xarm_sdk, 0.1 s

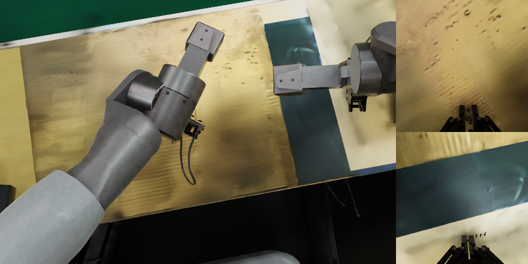R 493 -314 12, 11 -11 -99, 97 -20 13, 2. L 486 -5 9, 6 -4 -100, -57 -82 0, 10. Camera 298 -6 968, 17 -3 -98, -19 -98 0
right.set_servo_cartesian([492.7, -313.7, 12.4, 172.3, 5.1, 77.7])
right.set_gripper_position(24)
left.set_servo_cartesian([486.0, -5.2, 8.5, 179.9, -4.3, -34.9])
left.set_gripper_position(126)

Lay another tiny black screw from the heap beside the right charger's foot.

right.set_servo_cartesian([494.0, -314.0, 14.4, 172.3, 5.2, 77.8])
right.set_gripper_position(107)
left.set_servo_cartesian([485.2, -4.9, 2.8, 179.7, -4.0, -35.0])
left.set_gripper_position(3)
